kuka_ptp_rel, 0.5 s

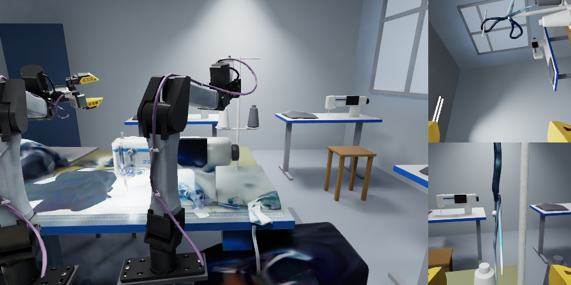R joints -33 92 81 23 -18 3, 453 -397 434, 95 -25 18, -26 -97 1, 59. L joints 11 96 79 50 80 69, 412 73 418, 33 -94 10, 20 -3 -98, 60. Camera -526 -216 467, 96 -13 -26, -13 -99 0

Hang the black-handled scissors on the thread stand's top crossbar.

R: PTP_REL {A1 0.03, A2 -0.05, A3 -0.14, A4 0.24, A5 -0.04, A6 0.21}
R: GRIP(58.9)
L: GRIP(61.3)
